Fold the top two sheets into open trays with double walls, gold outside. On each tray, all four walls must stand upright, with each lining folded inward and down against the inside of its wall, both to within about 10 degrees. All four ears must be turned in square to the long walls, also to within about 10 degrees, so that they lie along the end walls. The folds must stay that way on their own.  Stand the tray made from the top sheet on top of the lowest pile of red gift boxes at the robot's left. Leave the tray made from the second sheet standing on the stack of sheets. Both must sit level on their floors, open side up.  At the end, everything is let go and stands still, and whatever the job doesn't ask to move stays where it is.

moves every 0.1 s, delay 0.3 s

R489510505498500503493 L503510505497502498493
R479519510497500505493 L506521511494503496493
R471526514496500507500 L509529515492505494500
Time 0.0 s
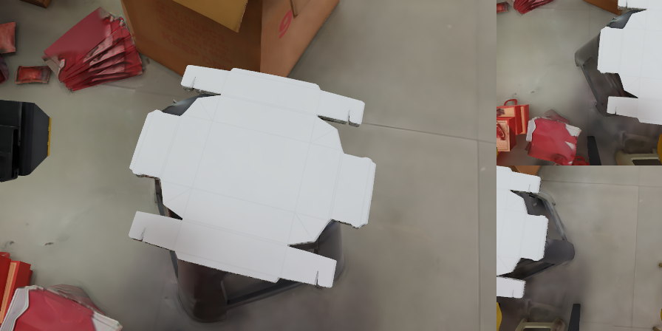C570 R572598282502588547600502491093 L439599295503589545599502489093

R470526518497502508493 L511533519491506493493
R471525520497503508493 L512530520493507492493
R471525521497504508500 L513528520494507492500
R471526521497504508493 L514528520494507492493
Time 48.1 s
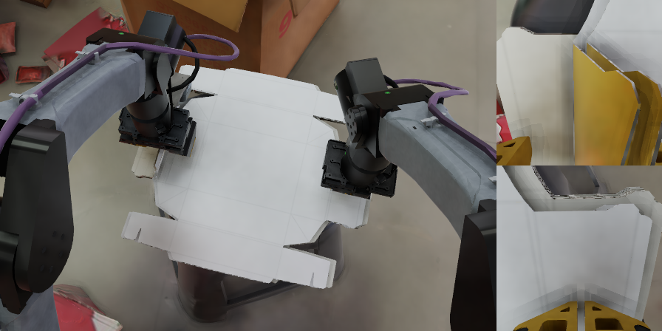C570 R539675304499600498597501476000 L465675321496600498597503478051

L507473502502501498500
L506474502502501498500
L506475502502501498500
L506475502502501498500
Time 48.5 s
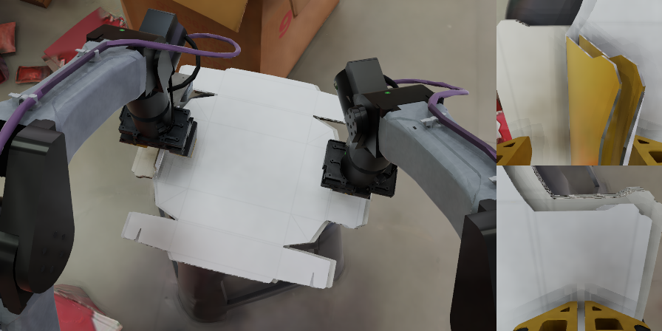C570 R539675304499600498597501476000 L466674321497600496597502477051

L506476503503501498500
L506479502503501498500
L504483501502501498500
L502488501
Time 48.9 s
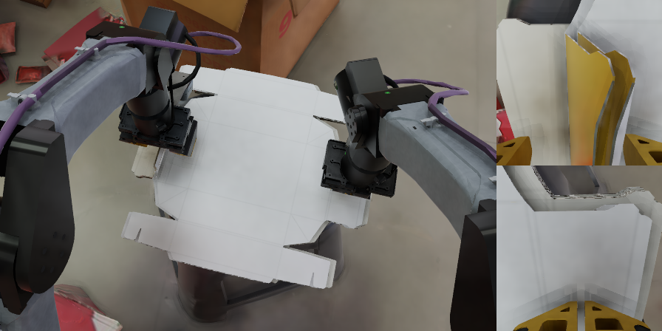C570 R539675304499600498597501476000 L466672321497600496597502477051

L501495501
hold
L499502499
L499502500
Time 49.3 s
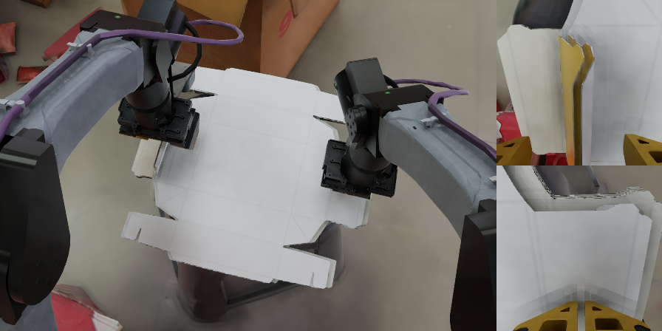C570 R539675304499600498597501476000 L468667321499600498597501476051

L499502500
L499502500
L499502500
L499502500
L499502500
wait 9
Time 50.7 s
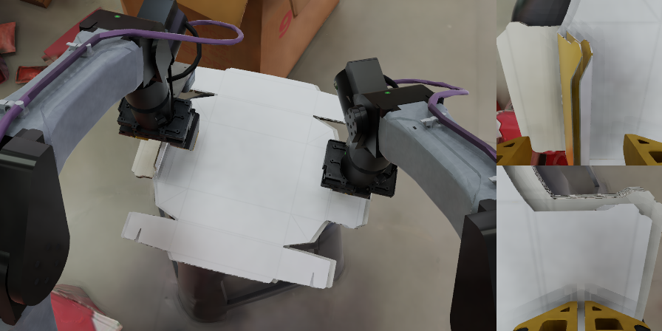C570 R539675304499600498597501476000 L468667321498600497597501476051

hold
L505500501501499500494
L509500500501499500494
L508500499
L510500499
L510500498
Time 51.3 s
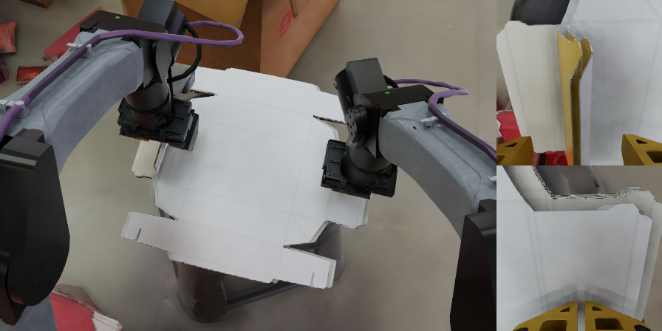C570 R539675304499600498597501476000 L468667321498600497597501476046

L509500499
L509500499
L509500499
L509500499
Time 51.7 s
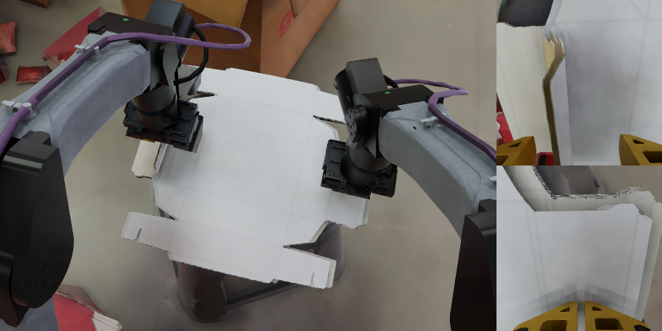C570 R539675304499600498597501476000 L470668320498600498597501474046

L509500499
L507500500
L505500500
L504500501
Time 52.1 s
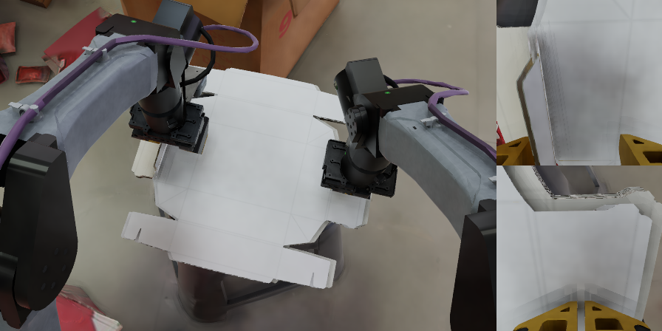C570 R539675304499600498597501476000 L472668320498600498597501474046

L504500501
L504499501
L504500501
L503500501
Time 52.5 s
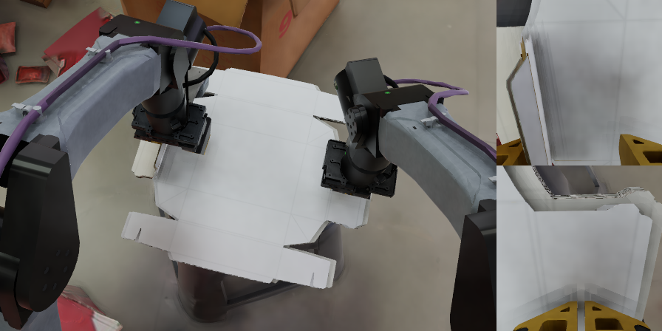C570 R539675304499600498597501476000 L473668320498600498597501474046

L502500501
hold
hold
hold
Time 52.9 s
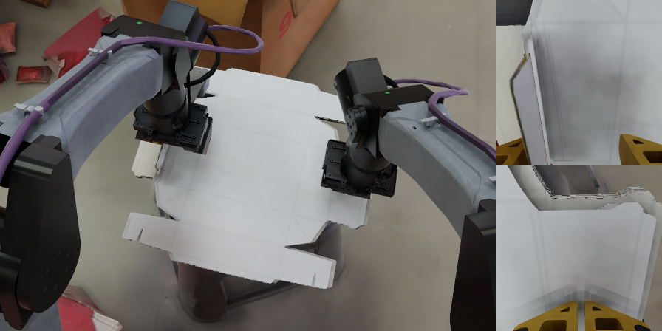C570 R539675304499600498597501476000 L473668319498600498597501477046

hold
hold
hold
hold
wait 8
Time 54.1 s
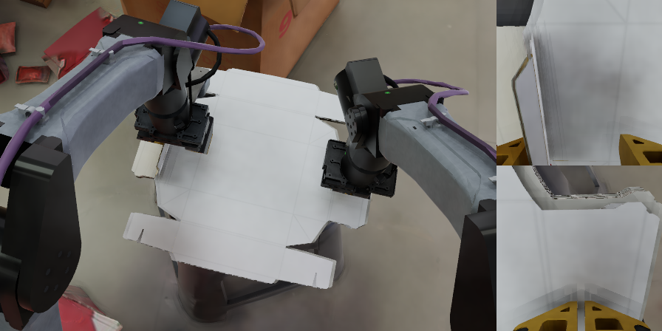C570 R539675304499600498597501476000 L474667320499600498597501477046

L501501500
L502501499
L503501499
L504501499
L503501499
L503501499
R500501500 L501501498
R500501500 L501501498
R500503500 L494500500
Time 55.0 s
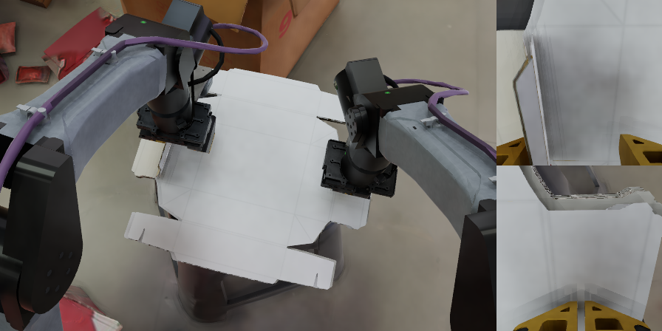C570 R539675304499600498597501476000 L475667320499600499597501476046

R500504500 L487499501
R500505500 L481499503
R500506500 L476498503
R500506500 L472498504
R500506500 L473498503
R500506500 L474499502
R500506499 L475499502499503500500
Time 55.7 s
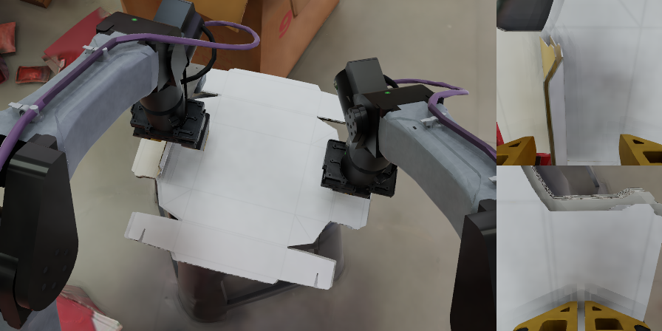C570 R539675304499600498597501476000 L470667321499600499598501478046

R500505499 L475502502499503500500
R500504499 L476504502499503500500
R500504499 L480504501
R500504498 L482507500
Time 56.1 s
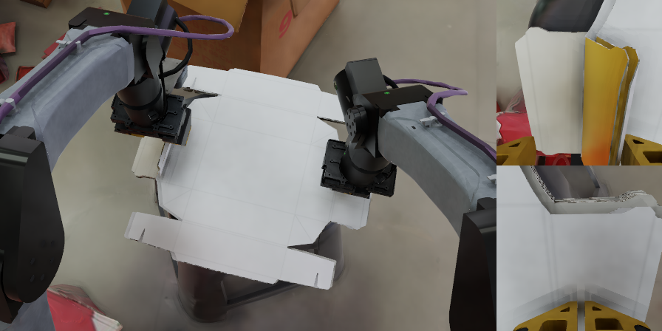C570 R539675304499600498597501476000 L464667323500600499598500478046

R500504498 L483510500
R501503497 L483511499
R501503497 L482513499
R501503497 L483516498
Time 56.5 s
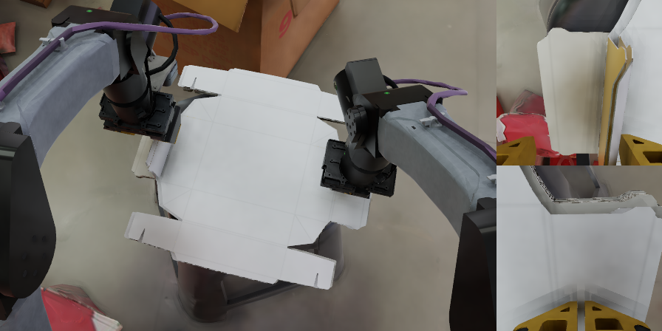C570 R539675304499600498597501476000 L461667324500600499597499477046

R500503497 L484518498
R501503497 L485520497498501502500
R501503497 L485522496497501502500
R501503497 L486521496497500502500
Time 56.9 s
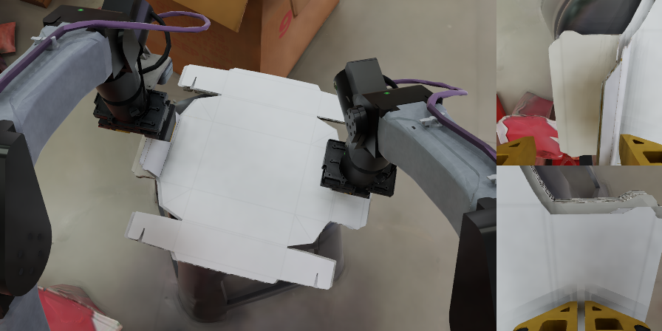C570 R539675304499600498597501476000 L459667325501600500597499476046

R500503497 L487519495497500502500
R500503497 L489518494497500502500
R501503497 L489517494496501502500
R501503497 L489517493496501502500
